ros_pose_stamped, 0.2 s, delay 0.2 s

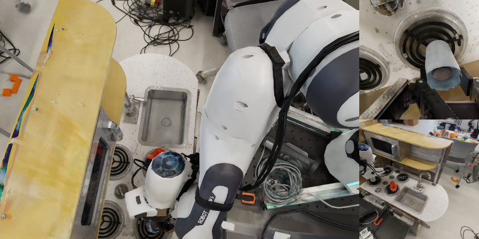R 537 247 85, 10 33 -94, -94 33 2, 48. Camera 460 259 952, 5 -39 -92, -99 -13 0
pose: {position: {x: 0.5373, y: 0.2467, z: 0.0847}, orientation: {x: -0.567, y: 0.805, z: 0.109, w: 0.137}}
gripper: {position: 0.0477}

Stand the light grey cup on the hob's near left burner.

pose: {position: {x: 0.5468, y: 0.2511, z: 0.0787}, orientation: {x: -0.569, y: 0.804, z: 0.102, w: 0.143}}
gripper: {position: 0.0076}
